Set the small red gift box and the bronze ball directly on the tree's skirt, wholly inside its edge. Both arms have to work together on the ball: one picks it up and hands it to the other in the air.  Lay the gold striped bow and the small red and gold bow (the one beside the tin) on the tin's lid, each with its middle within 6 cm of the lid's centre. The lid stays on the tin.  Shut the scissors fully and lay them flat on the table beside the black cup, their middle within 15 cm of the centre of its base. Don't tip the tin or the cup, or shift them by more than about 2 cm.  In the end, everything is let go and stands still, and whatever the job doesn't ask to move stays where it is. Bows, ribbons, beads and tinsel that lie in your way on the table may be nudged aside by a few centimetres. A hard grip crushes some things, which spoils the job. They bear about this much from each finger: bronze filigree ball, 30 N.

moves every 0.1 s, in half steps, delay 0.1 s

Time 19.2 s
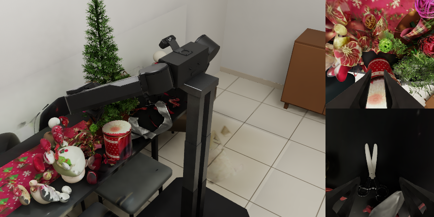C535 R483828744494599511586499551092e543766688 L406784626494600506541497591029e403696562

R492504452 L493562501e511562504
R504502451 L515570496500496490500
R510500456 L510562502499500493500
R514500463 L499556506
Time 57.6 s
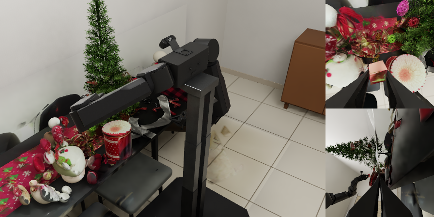C535 R510819682402480506480598504002e587770658 L405763599468589534573501568037e419684517

R497526490497492497500e469512484
R500520503
R502518506
R505514506
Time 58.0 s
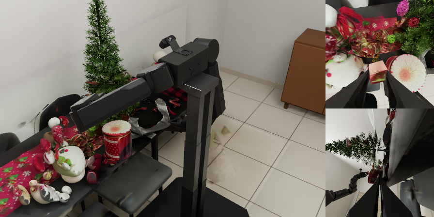C535 R509824680402481500481598502002e581772657 L405763599468589534573501568037e419684517

R501512504e475508476
R502514499e470510473
R499510508498508501514
R500504510498506501508
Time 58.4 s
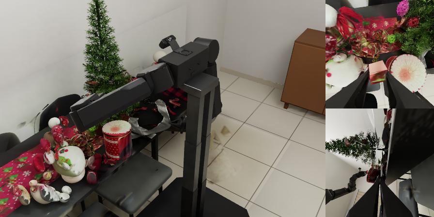C535 R509826680402481500481598502004e576773654 L405763599468589534573501568037e419684517

R505504506499502498511
R507504502499500498506
R506504501500500500513e494502489
R506506501499500498513e493502488
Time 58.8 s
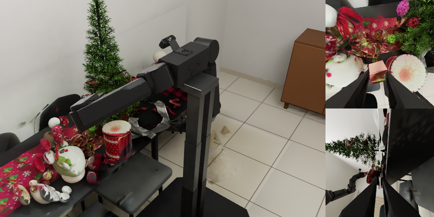C535 R509826680402480500480598503015e575773654 L405763599468589534573501568037e419684518

R504508502496506498508
R504508502495504497508
R507510502495502497507
R507510502494502499507
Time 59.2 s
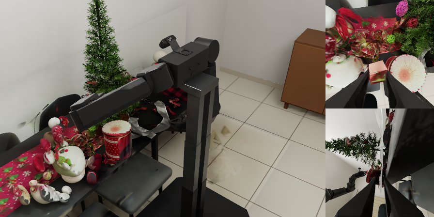C535 R509825680402480501480598505019e574774652 L406763600468589534574501568037e419684518

R507510502493502498506
R507512502495500497505
R508510504495500497506
R507512502495500497505
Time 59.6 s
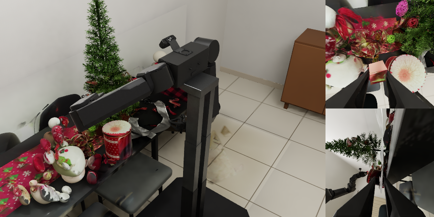C535 R509825680402479502479598505020e574774652 L406763600468589534574501568037e419684518

R506512501495500497505
R506512501495500497505
R507510499495500497500
R510506497495500497500
R515506496495500497500
R519506495
R521508494497500497510
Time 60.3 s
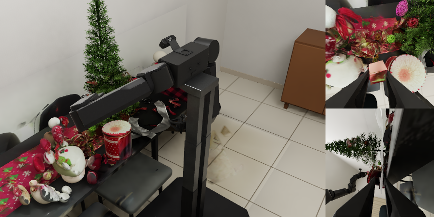C535 R509825680402479502479598504021e574774651 L406763600468589534574501568037e419684518

R522510492497500497509
R525516493496500495518
R525522493495500494516
R500500500500500500512 B500500500
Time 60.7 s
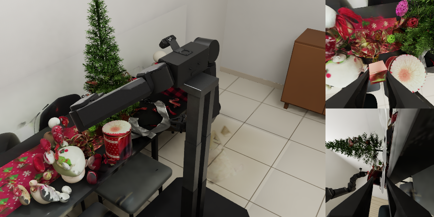C535 R509824680403478502478597507032e575774651 L406763600468589534574501568037e419684518

R500500500500500500508
R503494495499500498507
R511486494499500498506
R512484495498498501505
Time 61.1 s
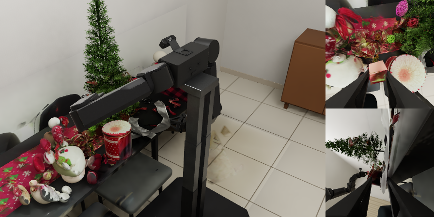C535 R509823680402478503478597507038e576773650 L406763600468589534574501568037e419684518

R510490497
R508494494
R508496494
R508498494
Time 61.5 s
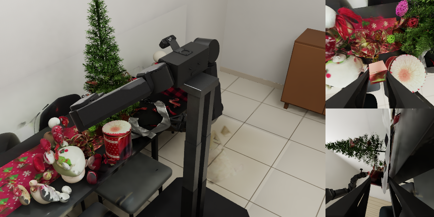C535 R510822680403478503478597506041e578773648 L406763600468589534574501568037e419684518

R508498494
R507500496
R505500496
hold
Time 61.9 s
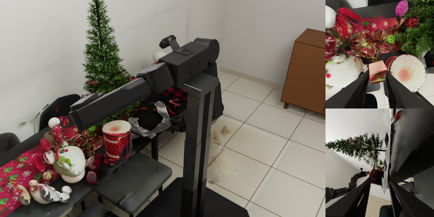C535 R510821679403478503478597506041e578773648 L406763600468589534574501568037e419684518

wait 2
R513500500
R523500499
R537502498
R548500502
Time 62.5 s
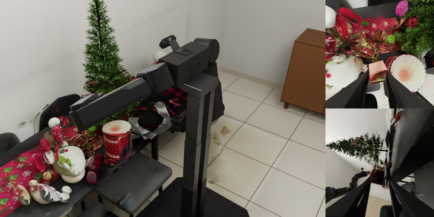C535 R512821678403477503477597505041e580772647 L406763600468589534574501568037e419684518

R560492507
R571484517503504497500
R558460536514502486500
R536438556519500476500
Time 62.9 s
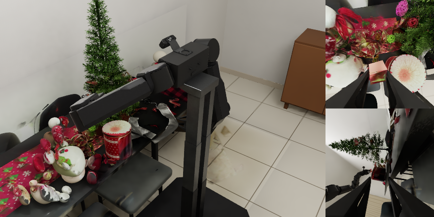C535 R522820678402481502481598504041e589769643 L406763600468589534574501568037e419684518

R522396583527502470500
R508376595532500463500e602440486
R487372601541498461500e576452508
R466384598547492456500
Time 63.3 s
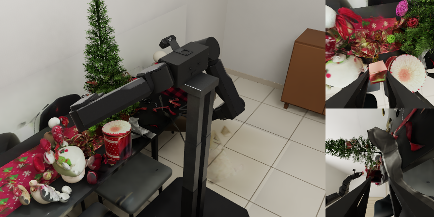C535 R526808690401510501511598514041e606760639 L406763600468589534574501568037e419684518

R444408587551492458508
R435434572553488454508
R420454573551488455510
R405456573551486458507
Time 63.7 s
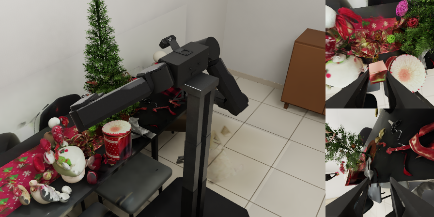C535 R519799705413550504546577544049e609758646 L406763600468589534574501568037e419684518

R396468562545486458510
R397472561547486456507
R398480555546484455510
R400486551543484455507
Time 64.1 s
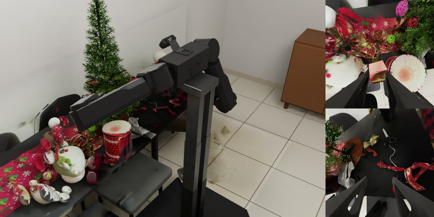C535 R503797718438576519564535568061e595765663 L406763600468589534574501568037e419684518

R392502545531498462508
R389522542522512467505
R376552522503534485507
R359570499487550503505
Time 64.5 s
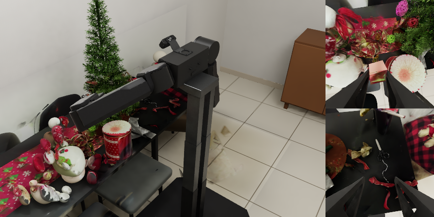C535 R484796729462583541573499569071e572769676 L406763600468589534574501568037e419684518

R376576490484550503505
R394568491487542500500
R432550499490528498500
R459538500490518498500
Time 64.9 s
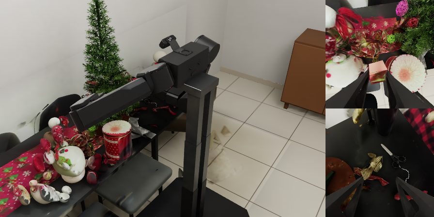C535 R461806727472584546590507543076e542772669 L406763600468589534573501568037e419684518

R486522509496510498500e474490516
R498512510497504497500e491494520
R495502509
R501498517
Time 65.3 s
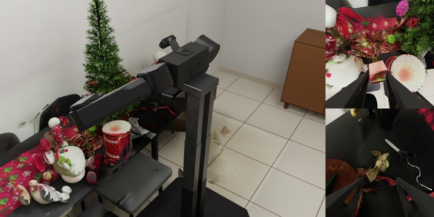C535 R457810725474586544592508537076e535771668 L406763600468589534573501568037e419684518

R501498517
R498498517
R499498511
R499500506
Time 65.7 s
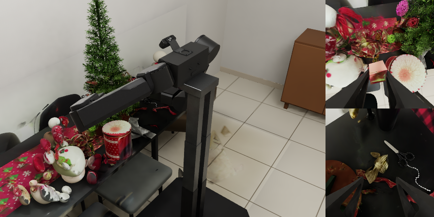C535 R457810726475586545593507537076e535771669 L406763600468589534573501568037e419684518

hold
hold
hold
hold
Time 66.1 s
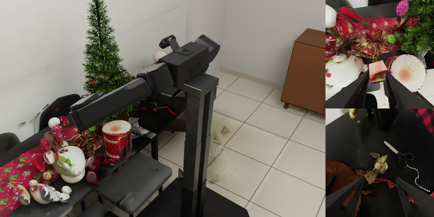C535 R457810727476586545593507537076e534770670 L406763600468589534573501568037e419684518

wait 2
R498514507
R495526517498502501500
R492548528494504499500
R493560539496506498500
R497560534495504497495e480482539
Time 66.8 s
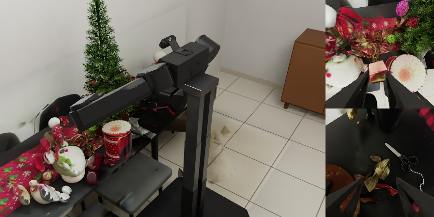C535 R454815731475585546593507536076e532769672 L406763600468589534573501568037e419684518

R502556522495502497495e487484534
R505544519
R497540505
R496524498494500499495
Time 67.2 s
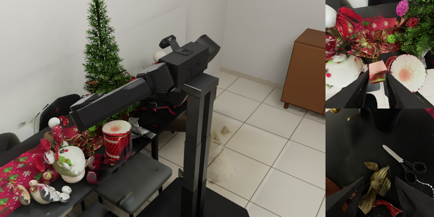C535 R454824737477585546593506536072e529766678 L406763600468589534573501568037e419684518

R499512493494502499495
R499504493497502503490
R498504494497502503490
R499504493497502503490
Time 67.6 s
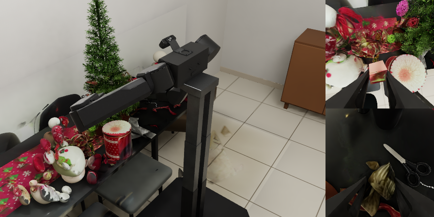C535 R453825737477586546593506536060e527765679 L406763600468589534573501568037e419684518

R499504493496502501490
R498504494498500501490
R499502496498500501490
R500502497498500501490
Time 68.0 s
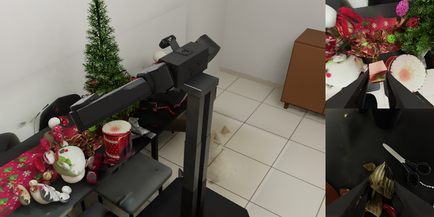C535 R454825737477586545593506535043e527765679 L406763600468589534573501568037e419684518

R502502499500500500490
R500502497500500500490
R500502497500500500495
R502502499500500500495
